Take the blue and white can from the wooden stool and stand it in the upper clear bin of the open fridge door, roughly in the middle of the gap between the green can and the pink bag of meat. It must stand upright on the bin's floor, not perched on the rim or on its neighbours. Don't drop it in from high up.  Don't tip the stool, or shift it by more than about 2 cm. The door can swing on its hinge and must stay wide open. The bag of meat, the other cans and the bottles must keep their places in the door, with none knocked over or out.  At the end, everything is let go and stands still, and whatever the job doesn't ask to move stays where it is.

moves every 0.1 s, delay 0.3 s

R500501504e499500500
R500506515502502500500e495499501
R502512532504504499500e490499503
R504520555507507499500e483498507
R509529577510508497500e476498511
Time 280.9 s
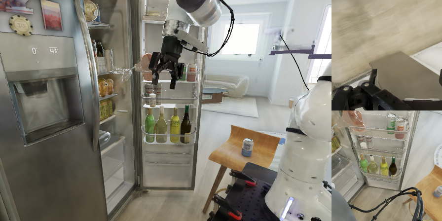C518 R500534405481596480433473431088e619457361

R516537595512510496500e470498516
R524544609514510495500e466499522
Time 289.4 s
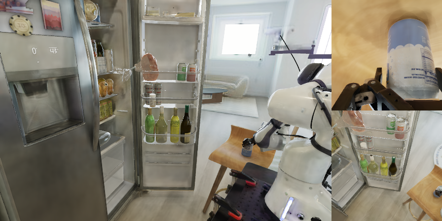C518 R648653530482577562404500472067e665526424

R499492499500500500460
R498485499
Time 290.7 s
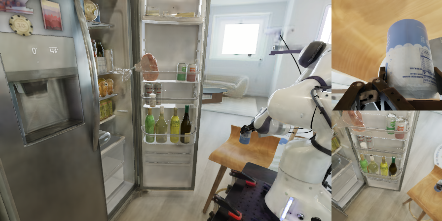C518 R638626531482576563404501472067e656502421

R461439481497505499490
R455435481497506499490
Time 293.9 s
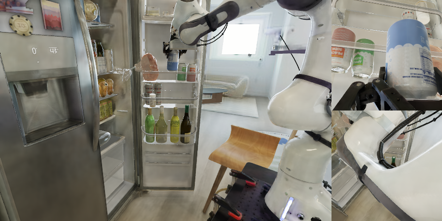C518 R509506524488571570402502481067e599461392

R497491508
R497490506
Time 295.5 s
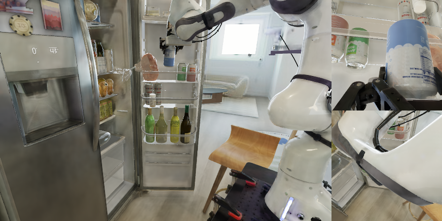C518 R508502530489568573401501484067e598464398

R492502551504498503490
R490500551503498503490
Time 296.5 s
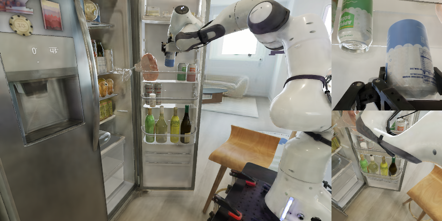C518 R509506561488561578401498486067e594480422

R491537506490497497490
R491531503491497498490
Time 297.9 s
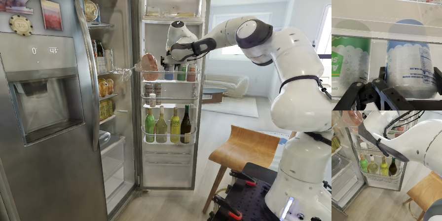C518 R508529567491572568401500487067e590492431

R494502497499497500490
R494502497499497500490
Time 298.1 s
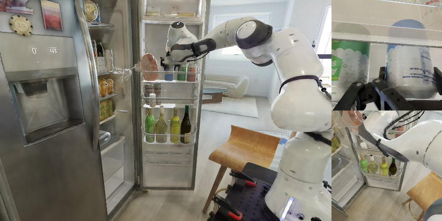C518 R508530567491573568401500487067e590492431

R494502497499497500490
R494502497499497500490
R495502497
R497502497
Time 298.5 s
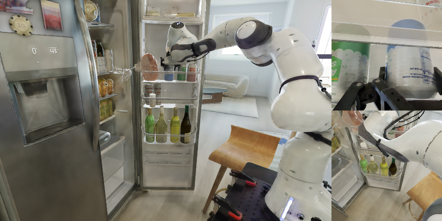C518 R508530567490573568401500486067e590492431

R499502498
R500502498
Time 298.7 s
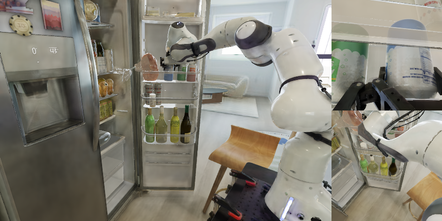C518 R507530566489573567401500485067e590492431

R501502498
R501502498
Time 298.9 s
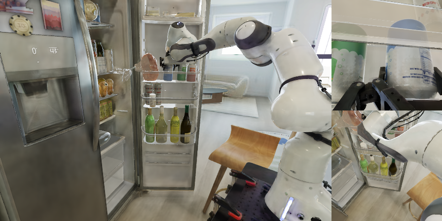C518 R506530566489573567401500484067e589492431

R501502498
R501502498
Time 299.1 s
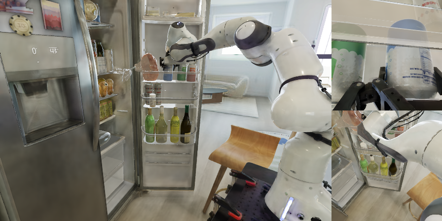C518 R506530566489573567401500484067e589492431

R501502498
R501502498
R501502498
R501502498
R501501499500500499514
R501500499500500499513
R501500499500500500513
R502498499500500500506
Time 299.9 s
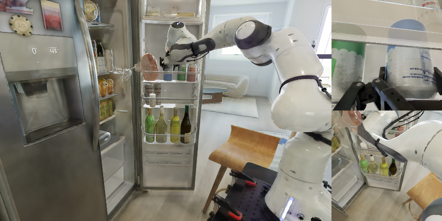C518 R506530566489573567401500484067e589492431

R503491495
R505484490
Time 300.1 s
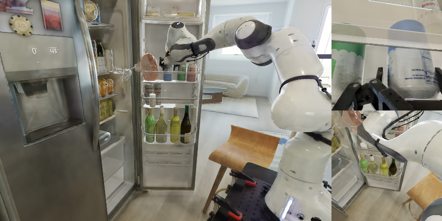C518 R506530566489573567401500483080e589492430

R507470476
R510459463
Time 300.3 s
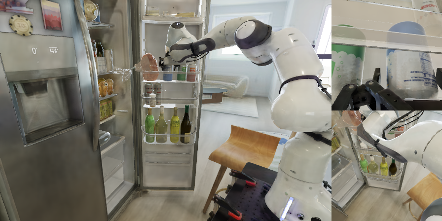C518 R506530565489573567401500483080e589491430

R512452448
R513450437
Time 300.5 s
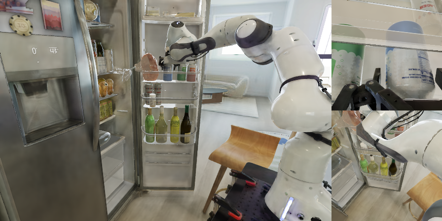C518 R506528564488573567401500483079e590489429

R514457437
R514464441
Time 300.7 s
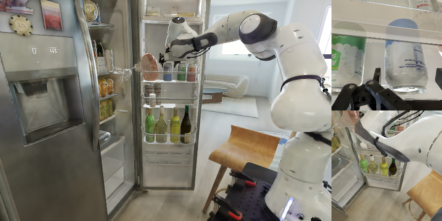C518 R506521558487573567402499482079e592484424

R513479459
R510490476
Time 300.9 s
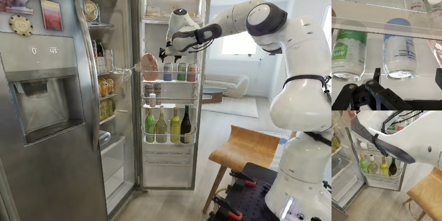C518 R507513550487573567402499482079e595477418

R506497489
R502499497
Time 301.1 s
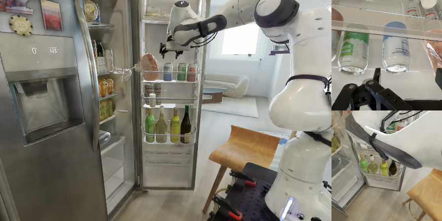C518 R508509542488573567402500482079e597471412

R499497500
R497494500
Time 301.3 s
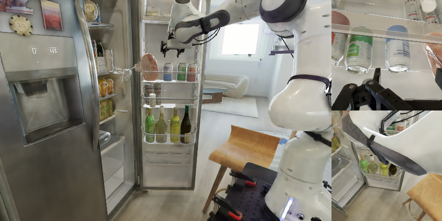C518 R510509540489573567401501483079e598469409

R496493501
R496494501
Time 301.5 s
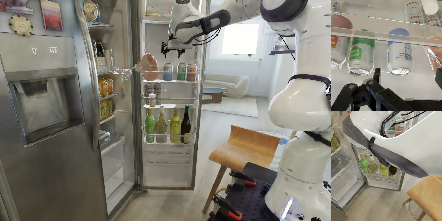C518 R511510539490574567401502483079e598469408

R498495502
R499496502
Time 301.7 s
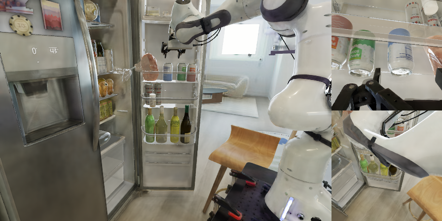C518 R511509539489574567401500484079e598469408

R500497503
R500498503
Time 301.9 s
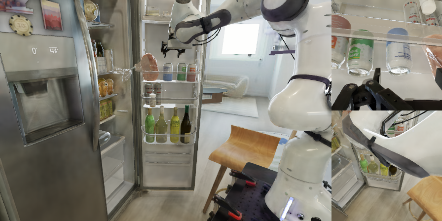C518 R510508539489574567401500483079e599469408

R500498503
R500499503
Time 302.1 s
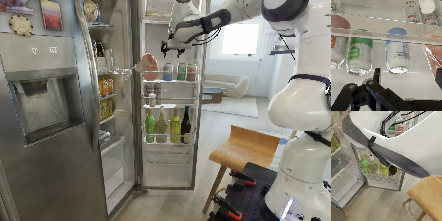C518 R510508539488573567401499483079e599469408

R500499502
hold
hold
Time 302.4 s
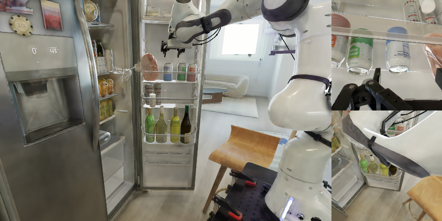C518 R510508539489573567401500483079e599469408

hold
R499502501
